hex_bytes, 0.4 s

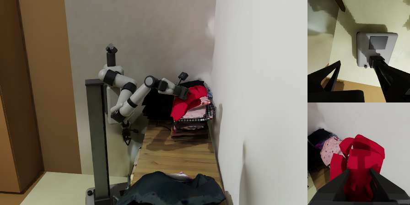R 202 495 1488, 75 40 53, 57 1 -82, 37. L -234 1140 2113, 6 100 1, 26 -1 -97, 89. Base. Camera 919, 0 34 94, 100 0 0

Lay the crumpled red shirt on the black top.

B004D09B29818EE779FFF800800800800800800021800800800
